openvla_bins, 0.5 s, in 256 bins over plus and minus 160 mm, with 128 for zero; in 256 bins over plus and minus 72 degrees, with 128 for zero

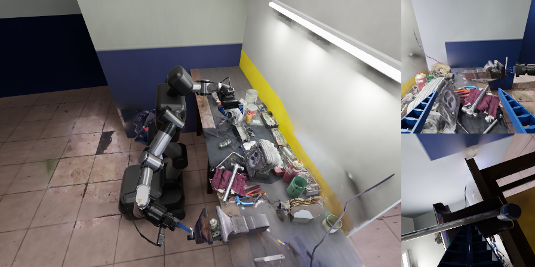R -39 463 922, 89 42 -15, -6 44 90, 0. L 202 -118 1197, 17 69 -71, -99 12 -12, 100. Camera 1060, 0 -72 -70

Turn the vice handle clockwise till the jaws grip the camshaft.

134 150 118 128 131 134 0 128 128 128 128 128 128 254
